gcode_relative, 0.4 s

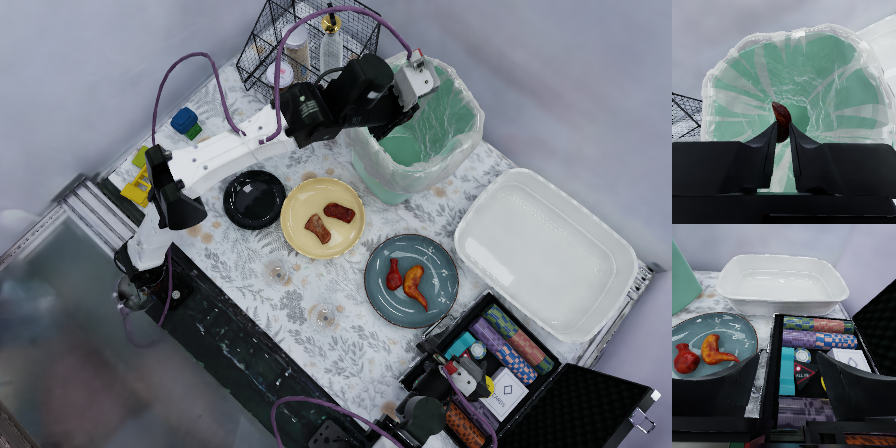R 327 -319 89, 98 -8 -16, -7 -99 11, 91. L 567 71 249, 78 -33 -54, -44 -90 -9, 17. Camera 188 -95 963, 18 16 -97, 66 -75 0

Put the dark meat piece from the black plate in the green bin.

T2 G91 G1 X8.0 Y-3.4 Z-13.1 A0.0 B-0.1 C0.1 S0.0
